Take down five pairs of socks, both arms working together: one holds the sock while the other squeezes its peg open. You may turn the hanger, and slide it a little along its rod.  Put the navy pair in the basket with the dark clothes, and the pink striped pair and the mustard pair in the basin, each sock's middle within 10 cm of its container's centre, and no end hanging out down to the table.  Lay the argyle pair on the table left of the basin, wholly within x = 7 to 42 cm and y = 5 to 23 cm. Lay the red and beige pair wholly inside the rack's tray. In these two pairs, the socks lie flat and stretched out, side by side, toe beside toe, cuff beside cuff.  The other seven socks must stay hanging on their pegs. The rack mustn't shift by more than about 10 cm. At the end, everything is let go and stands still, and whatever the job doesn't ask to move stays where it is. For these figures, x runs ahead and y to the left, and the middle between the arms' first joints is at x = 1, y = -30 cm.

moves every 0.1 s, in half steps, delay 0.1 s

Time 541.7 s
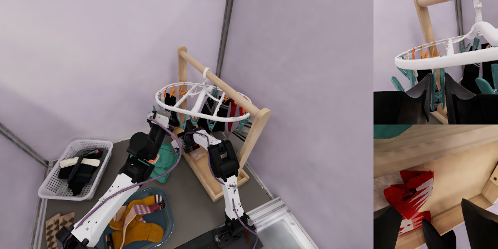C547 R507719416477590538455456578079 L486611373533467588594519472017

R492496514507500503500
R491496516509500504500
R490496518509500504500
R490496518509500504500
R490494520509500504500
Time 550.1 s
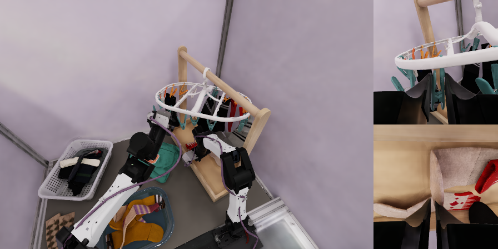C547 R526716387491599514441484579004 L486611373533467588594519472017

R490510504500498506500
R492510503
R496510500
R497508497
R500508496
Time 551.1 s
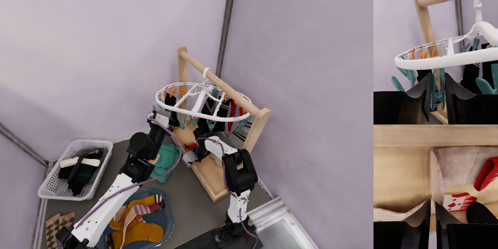C547 R525714386484597519442475577004 L486611373533467588594519472017

R492378525548506531497
R489382532549506533497
R485386535549506533497
R479392545553506535497
R475394555554506537497
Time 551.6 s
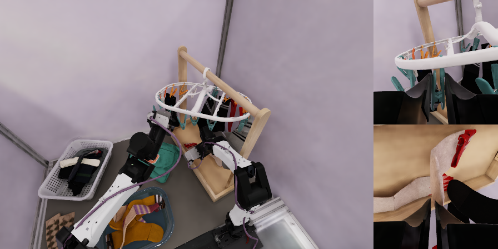C547 R524699389469586541449449569004 L486611373533467588594519472017

R479412545544506529497
R485428537532504522497
R490440524524504516497
R496446516517506511497
R500452511513506510497
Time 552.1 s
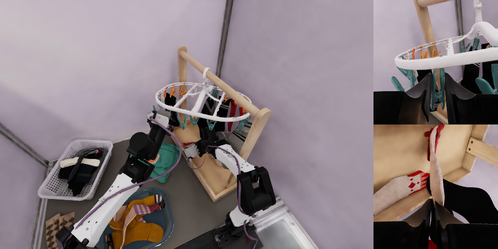C547 R521694394461576551454435561004 L486611373533467588594519472017

R501452509514506508497
R501456509512504507497
R501466507508504506497
R500484504
R500496504
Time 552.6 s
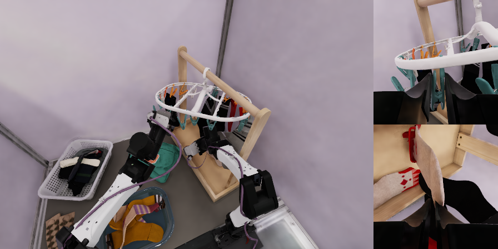C547 R521688394459572556458431559004 L486611373533467588594519472017

R498498504
R498498504
R498498504
R498496504
R498498504
R498498504
hold
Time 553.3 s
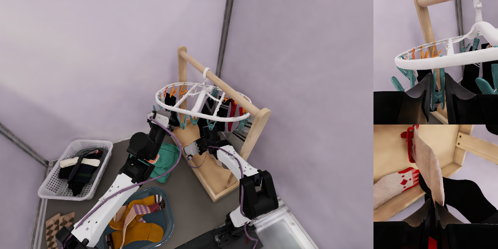C547 R521688394459572557459430559004 L486611373533467588594519472017

hold
hold
R500504500
R500504500
R500504500
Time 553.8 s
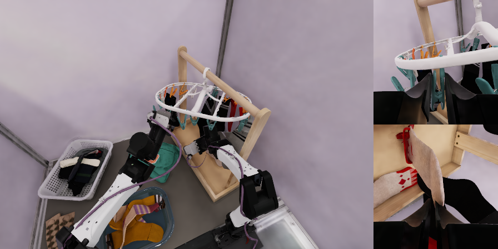C547 R521687395459571557459430558004 L486611373533467588594519472017

R501504498
R501504498
R501504498
R501504498
R489490515504500502497
R478478532507500503497
R467462547511500505497
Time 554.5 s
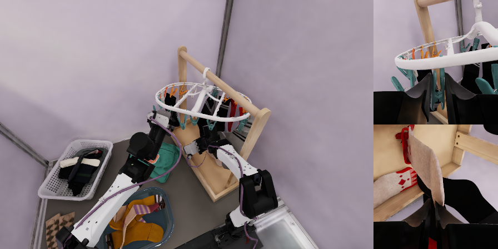C547 R521687397459571557459430558004 L486611373533467588594519472017

R466452555514502508497
R460442548516502509497
R461434542517502511497
R466442529513508516497
R472450521507514520497
